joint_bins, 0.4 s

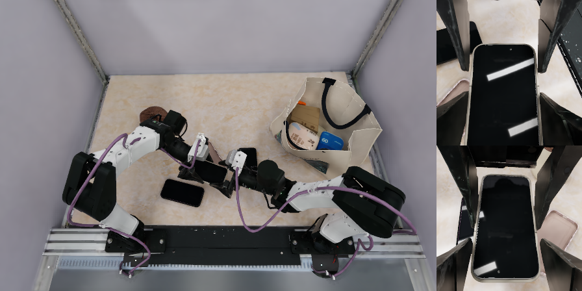R joints 55 82 21 56 -14 -5, 191 32 140, 35 93 -11, 94 -35 4, 74. L joints -25 90 60 -51 61 79, 206 69 132, -31 -82 -47, -94 34 2, 75. Camera -163 -5 955, 49 4 -87, 1 -100 -4

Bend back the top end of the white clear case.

128 136 123 141 128 129 216 128 128 128 128 128 128 176
